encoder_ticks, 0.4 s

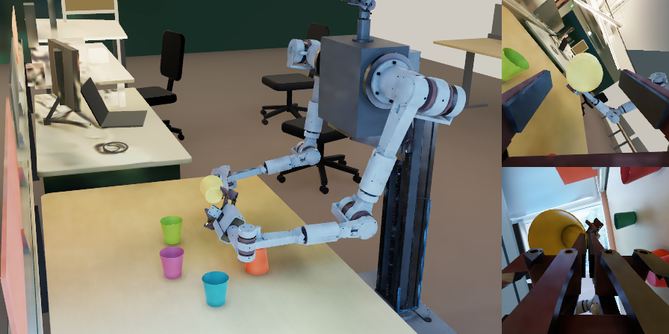R joints 100 -92 -82 -70 94 75 1, 476 -71 189, 39 92 7, -18 16 -97, 3. L joints -105 -98 91 -75 -89 89 34, 505 34 224, -3 -99 10, -56 10 82, 77. Camera 982 1678 954, -32 -88 -34, -94 34 0
3190,1004,1115,1256,3116,2901,2064,3,849,936,3080,1190,1040,3060,2430,77

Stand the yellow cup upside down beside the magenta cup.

3190,1001,1114,1258,3118,2902,2063,0,859,918,3136,1199,1036,3007,2446,78
